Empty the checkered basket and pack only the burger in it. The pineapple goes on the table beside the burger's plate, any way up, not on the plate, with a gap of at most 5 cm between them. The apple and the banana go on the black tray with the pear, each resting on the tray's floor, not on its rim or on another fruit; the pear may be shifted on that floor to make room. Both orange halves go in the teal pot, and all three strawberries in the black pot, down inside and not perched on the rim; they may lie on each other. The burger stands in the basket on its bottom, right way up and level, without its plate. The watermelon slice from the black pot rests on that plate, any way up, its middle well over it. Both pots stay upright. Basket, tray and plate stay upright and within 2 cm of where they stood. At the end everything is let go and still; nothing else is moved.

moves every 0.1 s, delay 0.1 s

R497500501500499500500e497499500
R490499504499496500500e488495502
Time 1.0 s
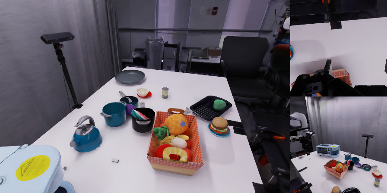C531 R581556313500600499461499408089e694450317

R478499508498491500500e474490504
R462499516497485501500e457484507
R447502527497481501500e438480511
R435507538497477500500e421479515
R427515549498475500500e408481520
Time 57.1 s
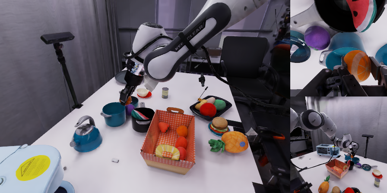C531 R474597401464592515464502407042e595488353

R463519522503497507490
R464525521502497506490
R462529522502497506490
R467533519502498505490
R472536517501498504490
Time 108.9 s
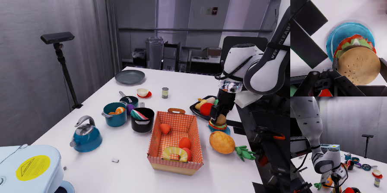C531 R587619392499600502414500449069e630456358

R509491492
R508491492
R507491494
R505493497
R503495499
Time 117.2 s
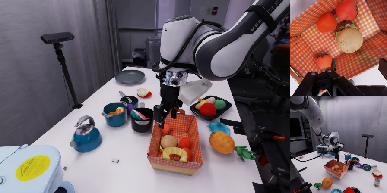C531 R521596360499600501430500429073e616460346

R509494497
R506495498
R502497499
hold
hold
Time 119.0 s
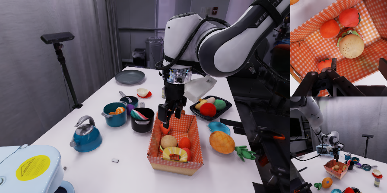C531 R524594359501600499432500427073e618459346

R483501512498489505500e493506504
R480501514497487506500e492507504
R478502516497485507500e490508505
R476503519498483508500e489509505
R475503520498482509500e488510505
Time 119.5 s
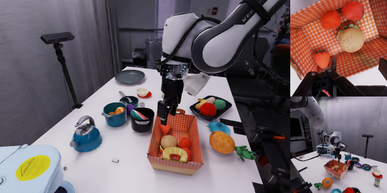C531 R521594364496600494446493416073e617460348

R474503521499481509500e488511505
R473502523500480510500e487511505
R472502525501479510500e487512505
R472502527502479511500e487512504
R472502528503479511500e487512504
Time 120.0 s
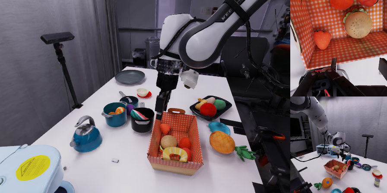C531 R514594372488599489469486406073e615463350

R473502530504479512500e487512504
R474502530504479512500e487512504
R475502531505480511500e487512503
R476502531506481511500e487512503
R477501531507482511500e488512503
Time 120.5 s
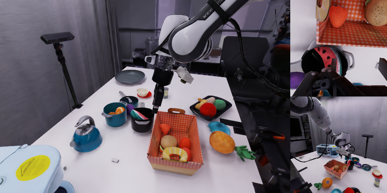C531 R508594382478597487496486401073e612466352

R478501529508483510500e489511502
R480501528508484509500e489511502
R482501526508486508500e490510501
R483501523508488508500e491509501
R485501520507490507500e492508500
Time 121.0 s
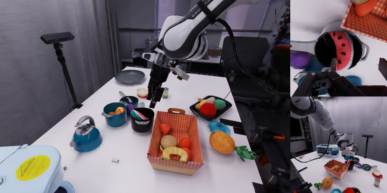C531 R504594391471595488517493402073e610468354

R487501517507492505500e493507499
R489501513506495504500e494506499
R490501510504497503500e495505498
R492501507503499503500
R493501506503500502500
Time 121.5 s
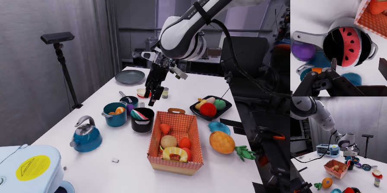C531 R503594394468594489524497403073e609469354

R493501506503500502500
R493500506503500502500
R494501504
R496501503
R498501502
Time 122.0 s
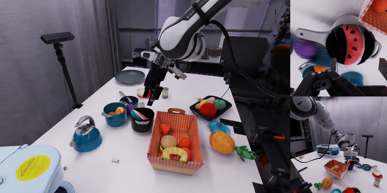C531 R501594395467594491524499403073e608470354

hold
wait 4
R498511499
R496522500500501499500
R493536499
R489546498
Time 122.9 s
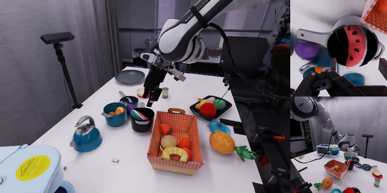C531 R501597396467594492524500403073e606472354

R489543497
R486540497
R485535496
R486528497
R487523497
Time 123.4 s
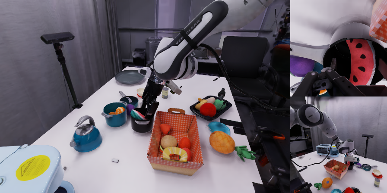C531 R498613395468595492523500403073e600481356

R491515497
R493508498
R495503498
R496501498
R497501498
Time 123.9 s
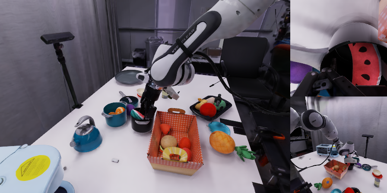C531 R496617395468594492523500403073e597485357

R497501497
R498500497499501501460
R500500498500501501460
R501499498500501501460
R503499499500500500460
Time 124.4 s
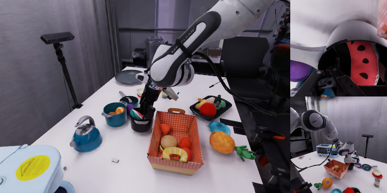C531 R495617394467594493523500403060e597486357

R505499498499500500460
R506499498499500500460
R508493497499500500460
R510486497
R508480497
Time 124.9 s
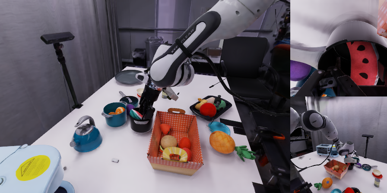C531 R495617394466594492522500403059e597485357

R507475498
R508477497
R510483496
R513489495499500497490
R515493494499500497490
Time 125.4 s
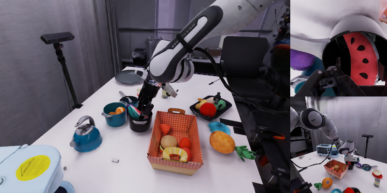C531 R493612395464593493522502403059e598484356

R516494494499500496490
R515494494499500496490
R513493495499500497490
R510494497
R507496499
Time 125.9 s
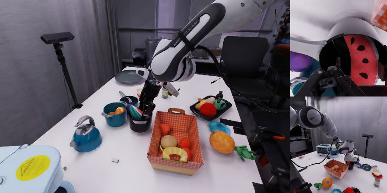C531 R495611393466594492523500403059e599482356

R504499500
hold
R499502501
R498502501
R498502501
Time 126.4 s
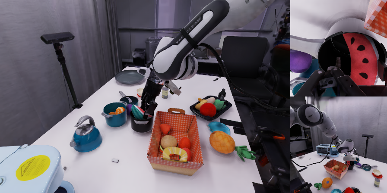C531 R497610393467594492522500403059e600480355

R497502501
R497502501
R497502501
R497502501
R497502501
R500491500
R502481500
R503470499
R504460498
R507452497
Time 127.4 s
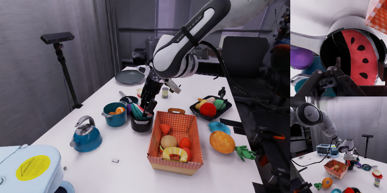C531 R496605394466594493522501403059e602477354

R510447496
R531449496500501494490
R551452495501503488490
R561460495501504486490
R562467493501504486490
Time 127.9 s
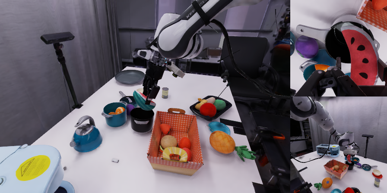C531 R504589395475597494521500402058e609468350

R559473492501504487490
R558482492501503488490
R557489492501503489490
R555493492501503490490
R554500492501502490490
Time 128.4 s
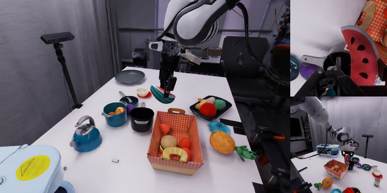C531 R524584394491600497516498401058e618459345

R553504492501502491490
R552507492501502491490
R537504492500501494490
R536505492500501493490
R538507492501502492490
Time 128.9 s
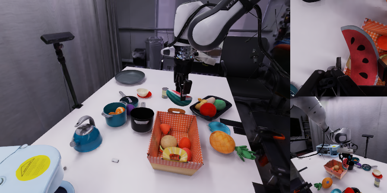C531 R541588393504600498513498401058e622456344

R543510493501502490490
R533506493501502493490
R533507493501502493490
R536508493501502493490
R542510493501502491490
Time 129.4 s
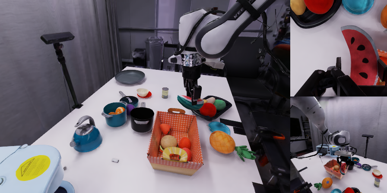C531 R554593393517599500509498400058e623455343

R532506493500501494490
R533507494500501494490
R535508494501501493490
R541510494501502491490
R530507493501501494490
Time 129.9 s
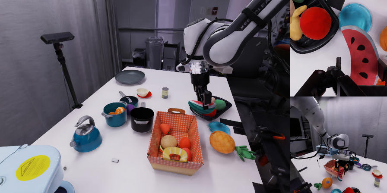C531 R567598393527596500506499400058e623455343

R530509494501502493490
R532512495501502492490
R538516495501502490490
R528513496501501493490
R525520497501501494490
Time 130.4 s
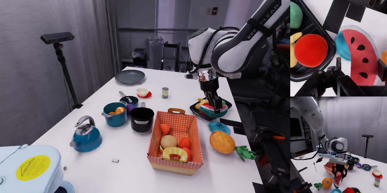C531 R581603392538592501503499400058e622456344

R523526497501501495490
R521530498501501496490
R513535499
R504538500
R498535500
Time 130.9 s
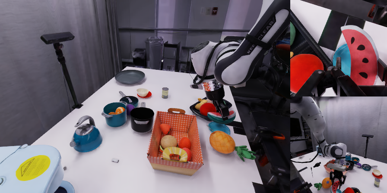C531 R591613391546589501501500400058e617460345

R496532498
R493523497
R491515496499500503490
R489509496499500504490
R488506497499501504490
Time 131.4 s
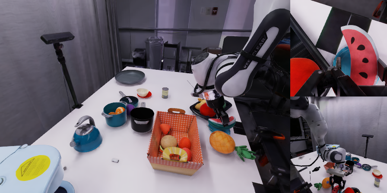C531 R593620391547588502502501400058e611464346

R488505497499501504520
R488505497498501504520
R491505497498501503520
R495504498498500502514
R499495498499500501505
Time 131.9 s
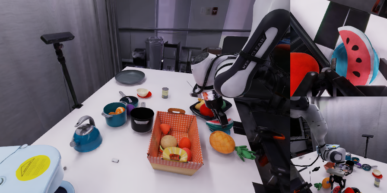C531 R590621390544590501501501400079e611464346

R501486498
R500470498
R499455498
R500440499499499499494
R501431500499499499494
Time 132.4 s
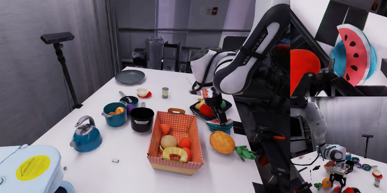C531 R588617390543590501500501400078e614462346

R504445500500498499495
R506462499
R510480498500498498500
R513490497500497497500
R514494497500497496500
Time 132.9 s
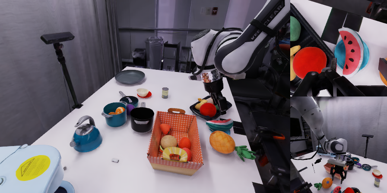C531 R586603391541591500499500400072e624455343

R513494497500497496500
R510494497500498498500
R506494498
R503495499
R501496500
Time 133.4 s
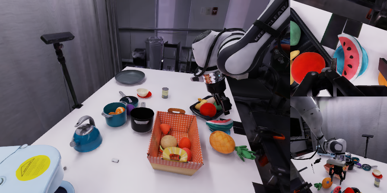C531 R589602390544590501502500400072e624454343

R500498500
hold
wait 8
R498501502501500500500e498501500
R495501505503498500500e497502500
R490501509507496500500e496502500
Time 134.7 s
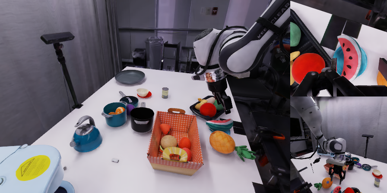C531 R589601390544590501502500400072e626453343

R482500513511494501500e495502500
R471500516514493504500e494503499
R462499518516491506500e494503500
R454498519518489508500e493504500
R447498517519488510500e492505500
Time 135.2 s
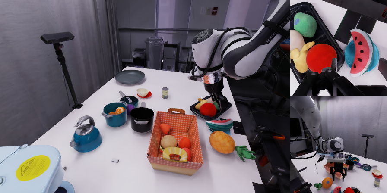C531 R582599396541589522514517403072e625454342

R440498512519486513500e491505501
R434498506517485515500e490506501
R431498499515484517500e490506502
R429498491512484518500e489507502
R429498484510483519500e489507502
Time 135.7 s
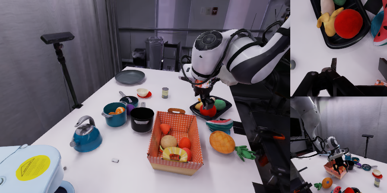C531 R559596398517585549530543415072e624454341

R431499476507483519500e489507502
R435500471504484519500e489507503
R441501467501485517500e490507503
R448502465499486515500e490507504
R456502466498487513500e491506504
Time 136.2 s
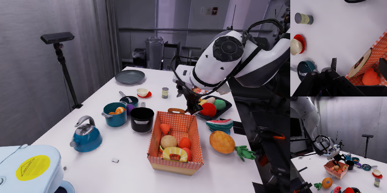C531 R539593389489581558537557426072e623455340

R464503469497489511500e491506504
R472505475496491509500e492506504
R479506483496494506500e492505504
R486507490496497504500e493505504
R490507494496499502500
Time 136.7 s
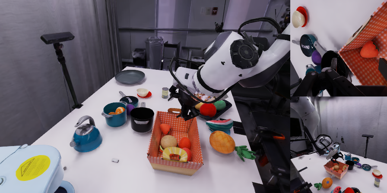C531 R528592379472579555540561432072e622455340

R492507496497500502500
R493507496497500502500
R493507496497500502500
R493507496497500501500
R494506497
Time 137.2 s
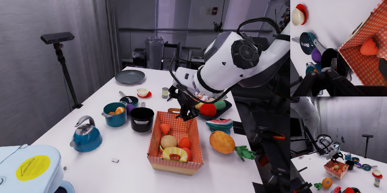C531 R527592379471579554539561431072e621455340

R496505499
R498503499
hold
hold
hold
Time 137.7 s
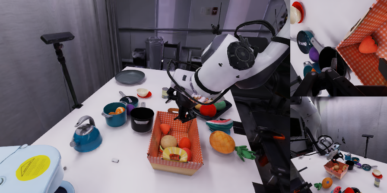C531 R526594378471580553539560430072e620457341

hold
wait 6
R500510501500497500487
R498521502499495500487
R499536503498491499489
R499549505497489498500
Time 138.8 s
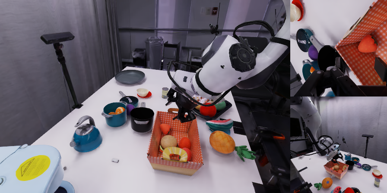C531 R526597378468580551542560432059e618458342

R498550506497489498500
R494552508498491498500
R490552509498493499500
R488546508499494500500
R485543510499496500500
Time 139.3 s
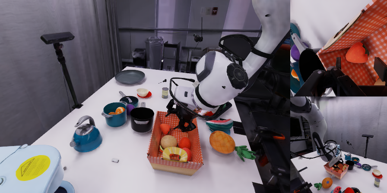C531 R527613380465582546550558436059e609466347

R484539513
R484533512
R485529511
R489521507
R492514503
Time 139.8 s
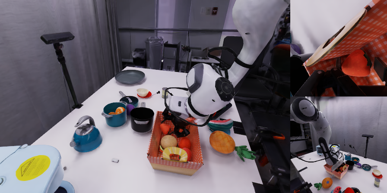C531 R524623385465582546551558436059e603474350

R494509501
R496506500
R497505500
R498506500
R499505500499500500460
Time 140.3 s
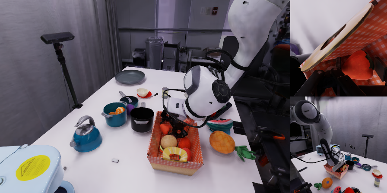C531 R522625385464582545551558436059e601477351

R500503499500500500460
R501503499500500500460
R501501499500500500460
R502501499500500500460
R503500498500500499460
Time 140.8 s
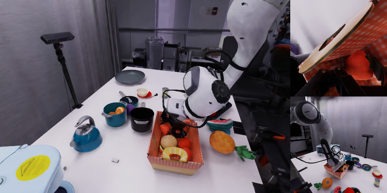C531 R522625385464582545551558436049e601477352

R505494496
R508488495
R507482494
R506475494
R507476495
R508480496
R510484497
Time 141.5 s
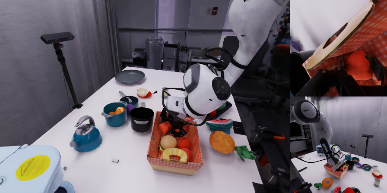C531 R521622384463582543551557436049e602476351

R511488497
R511490497
R511490497
R509490498
R507491500
